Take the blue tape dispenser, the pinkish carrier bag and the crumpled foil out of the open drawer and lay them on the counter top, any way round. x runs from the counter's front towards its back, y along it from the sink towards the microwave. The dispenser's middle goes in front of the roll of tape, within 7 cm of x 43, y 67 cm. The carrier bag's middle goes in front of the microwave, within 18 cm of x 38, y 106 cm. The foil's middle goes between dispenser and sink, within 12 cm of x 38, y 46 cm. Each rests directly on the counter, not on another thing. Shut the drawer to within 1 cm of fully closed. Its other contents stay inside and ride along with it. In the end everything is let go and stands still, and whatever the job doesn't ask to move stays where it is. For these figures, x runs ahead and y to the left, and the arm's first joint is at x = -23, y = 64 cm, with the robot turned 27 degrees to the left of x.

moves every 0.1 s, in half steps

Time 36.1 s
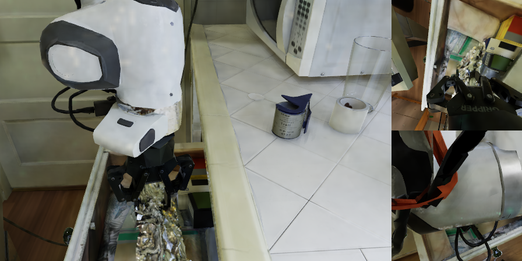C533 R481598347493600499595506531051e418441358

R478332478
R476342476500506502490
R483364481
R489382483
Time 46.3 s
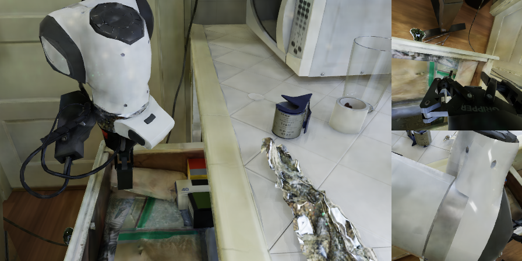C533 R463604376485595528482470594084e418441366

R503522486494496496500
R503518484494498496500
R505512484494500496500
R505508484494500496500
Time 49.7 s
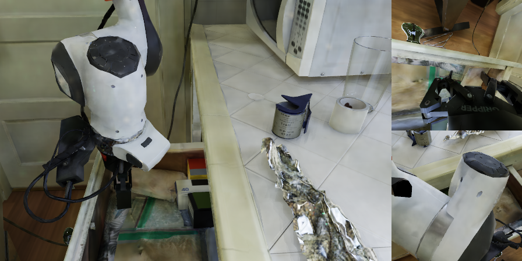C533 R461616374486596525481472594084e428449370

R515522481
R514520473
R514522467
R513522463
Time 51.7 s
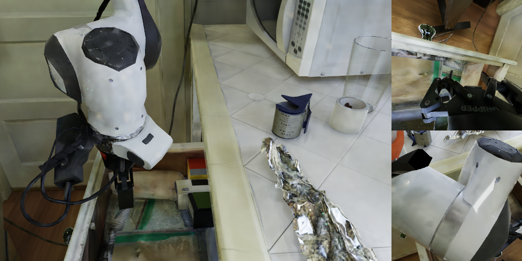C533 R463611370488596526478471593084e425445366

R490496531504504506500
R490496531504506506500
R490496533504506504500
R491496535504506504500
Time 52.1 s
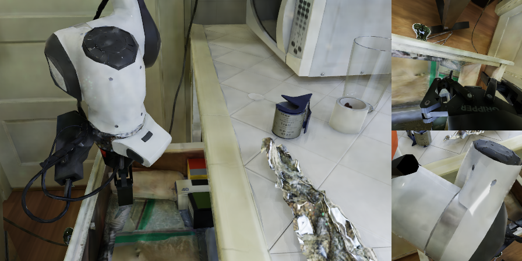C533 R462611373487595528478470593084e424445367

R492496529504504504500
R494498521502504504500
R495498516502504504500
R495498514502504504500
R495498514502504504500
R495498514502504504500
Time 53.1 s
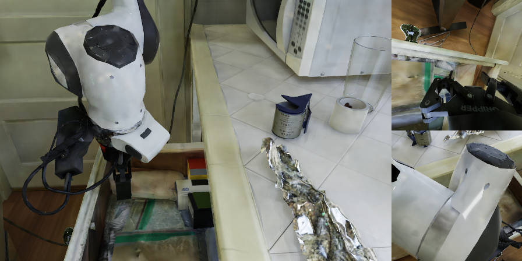C533 R461611377486595529480469593084e424445368

hold
hold
hold
hold
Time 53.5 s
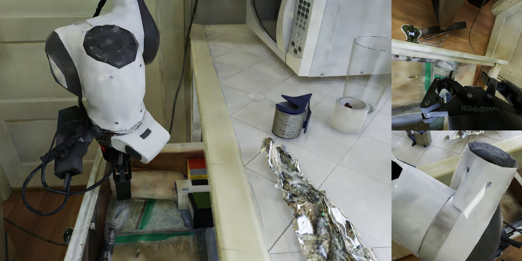C533 R461611376486595529481468593084e424445368

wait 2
R502512504500494498500
R505522508502488496500
R505530508502486496500
R504540506502488496500
R506538502500492498500
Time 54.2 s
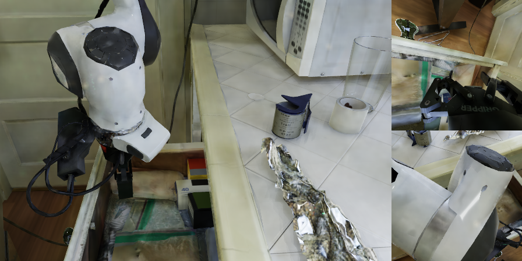C533 R461612378486594530477467592084e425446369

R506540498498494498500
R508540495
R508540495
R508542493
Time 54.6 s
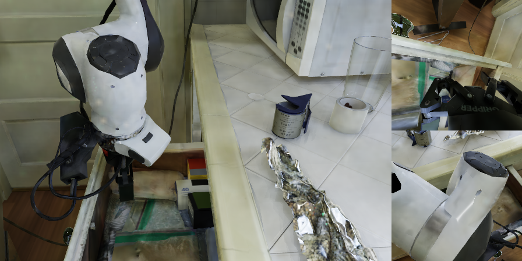C533 R461614379486594531477467591084e427448370

R507542491
R507540489
R509534489
R509528489
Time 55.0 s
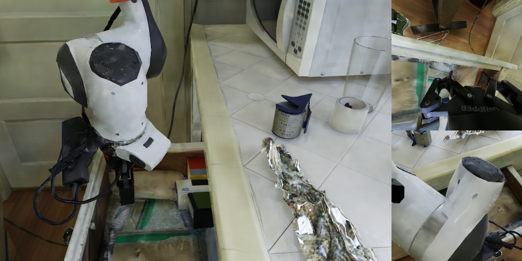C533 R461617380485594531476467591084e429450371

R509524489
R507520489
R507520489
R505518490
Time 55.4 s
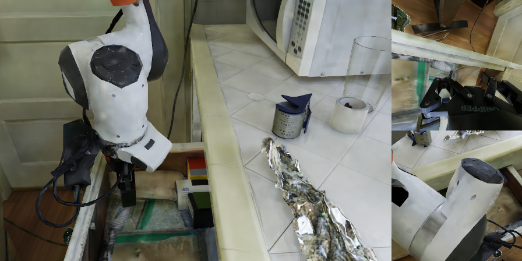C533 R462618379486594530475468591084e431451371

R504514494
R502508496
hold
hold
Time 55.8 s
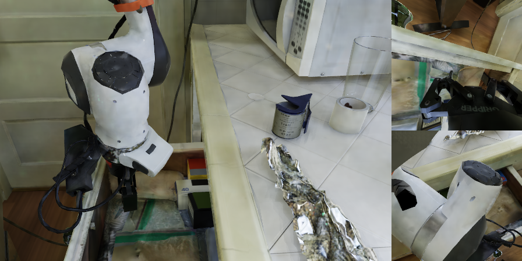C533 R462620378486595529474468591084e433453371

R500496502
R500496502
R498496502
R498496500
R498496500
R498496500
R498496500
R498496500
R498496500
R498496500
R498496500
R498496500
R498496500
R498496500
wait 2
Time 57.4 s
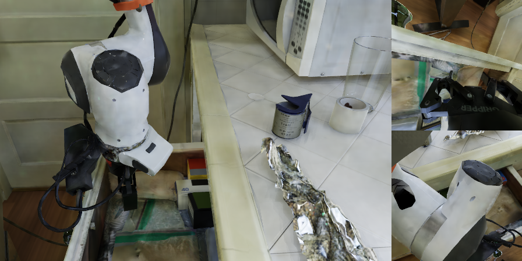C533 R462620378486595529474468591084e432452370

hold
hold
R500500500500500502460
R500500500500500502460
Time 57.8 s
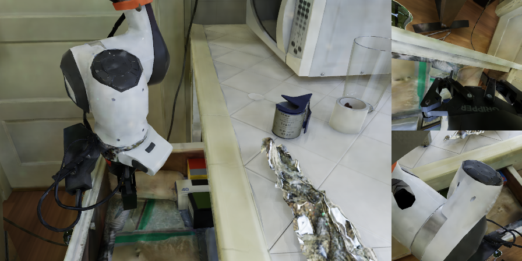C533 R462620378486595529474468591076e432452370

R500500500500500502460
R500502500500500502460
R498504498500500502460
R498506496500500502460
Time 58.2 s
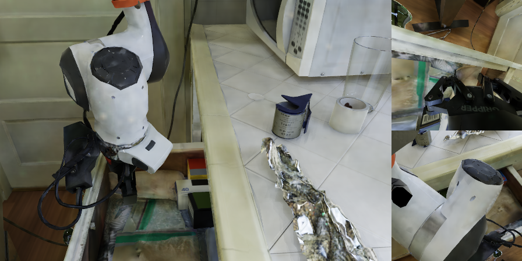C533 R462619379487595529474468591061e431451370

R498506496500500502460
R500506496500500502460
R500486496
R500466496
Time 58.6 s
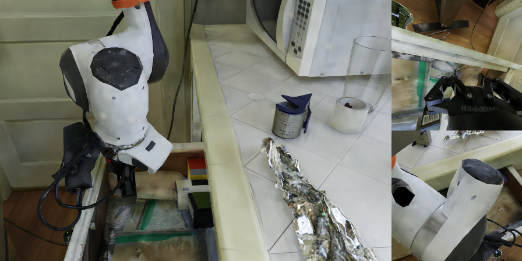C533 R462619378486595529474468591061e431451370

R502428494
R502392494
R502358494
R499336492502504496490
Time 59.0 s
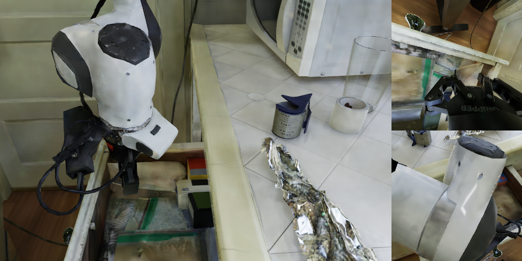C533 R463608376484595527473469591061e422444367

R488324501504506496490
R477320510506504496490
R469326516506504496490
R467334516506504496490
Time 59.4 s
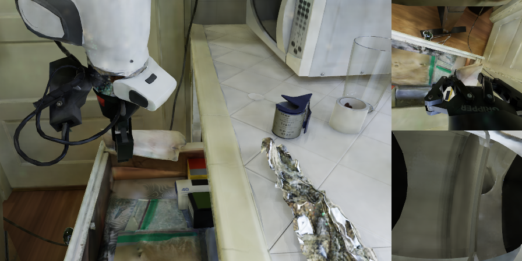C533 R463585376484595527474469591061e399433356

R473354514506504496490
R481372509504504496490
R495394508504502498490
R505410512
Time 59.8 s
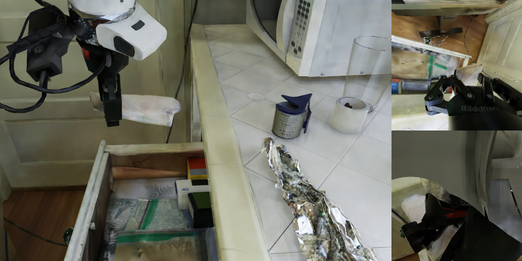C533 R461567378485594529474467591061e380431347

R523428518504500500490
R542440521
R560456528504498502490
R575468533504496504490
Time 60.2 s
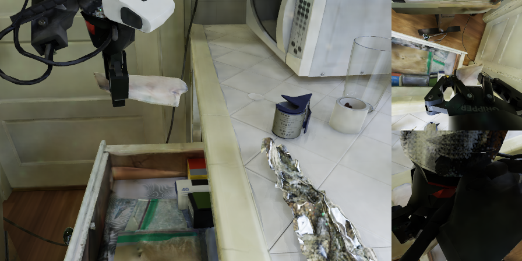C533 R465559380486594531473466590061e377431346

R587482542506496506490
R598492551508496505490
R596500551508494505490
R598504553510492505490
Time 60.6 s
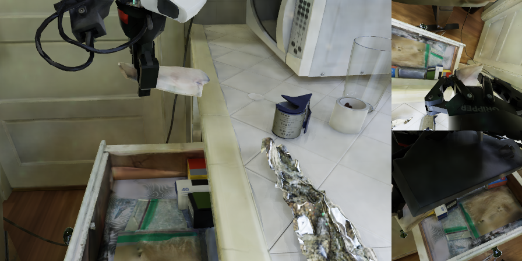C533 R476557385484593533473464589061e387431350

R600506557510490505490
R603504561512490505490
R580502548510492503490
R578502554510492503490
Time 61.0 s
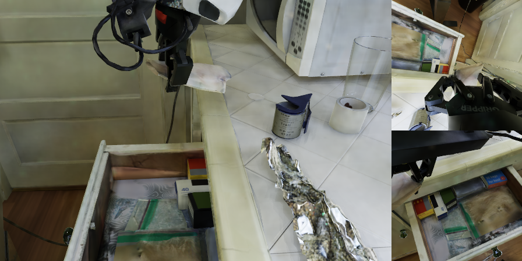C533 R488558391481592535472461588061e400433356

R579500560512492503490
R586498572514492503490
R571498561512492503490
R569502567512492503490
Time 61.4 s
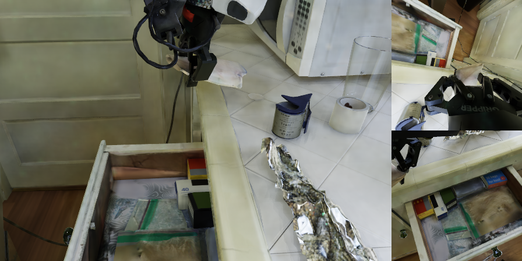C533 R497558397479590537471458586061e409436361

R572502575512490503490
R578500584514490503490
R563500571512492501490
R564502575512492501490
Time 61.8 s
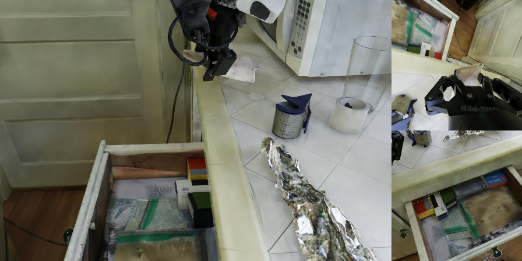C533 R505558405477589539470455584061e417440365

R564502579512492501490
R562500580514492503490
R564508583514492503490
R562514582512494503490
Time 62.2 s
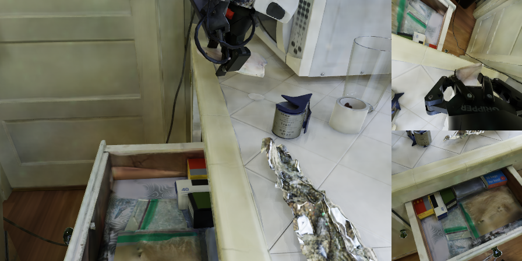C533 R511559413475588541468452582061e423445368

R553516570510494501490
R545520563510496501490
R536520557510498501490
R532518552510498501490
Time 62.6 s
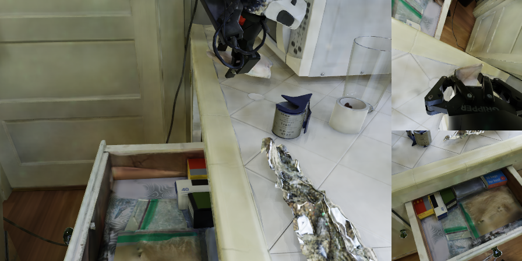C533 R517563420474587542467451581061e429450372

R528514548508498501490
R523508542508498501490
R519506539508500501490
R517504537508500501490
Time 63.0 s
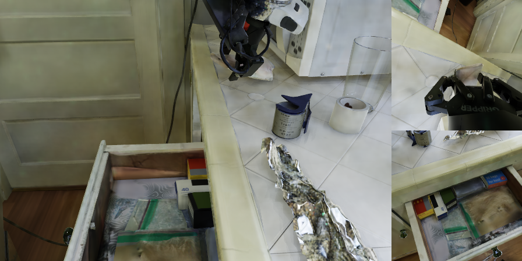C533 R520566423474587542466451580061e432453374

R515506535508500501490
R515506535508500501490
R513506535508502501490
R510506533508502501490
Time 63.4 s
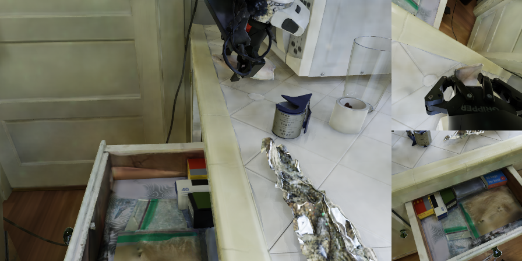C533 R521567424474587542466451580061e433455374

R508506529508502501490
R508504527506500502490
R506504526506500502490
R506504526506500502490
